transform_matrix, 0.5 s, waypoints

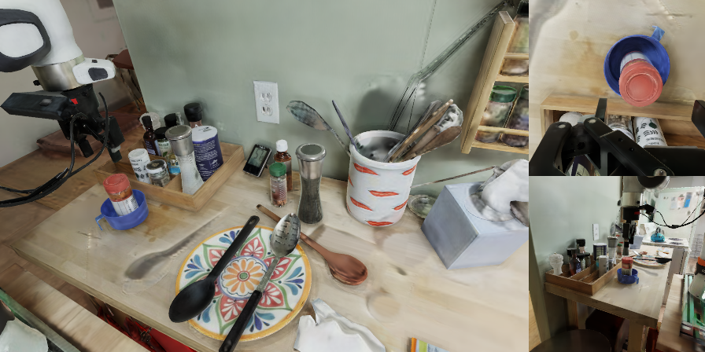R 350 88 184, 0 0 -100, -15 99 0, 80. Camera 35 -540 528, 68 44 -58, 49 -87 -8
matrix: -0.989 -0.146 0.003 0.350 -0.146 0.989 -0.003 0.088 -0.003 -0.003 -1.000 0.184; gripper: 0.080

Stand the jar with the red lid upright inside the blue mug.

matrix: -0.988 -0.153 0.003 0.350 -0.153 0.988 0.000 0.088 -0.003 -0.001 -1.000 0.187
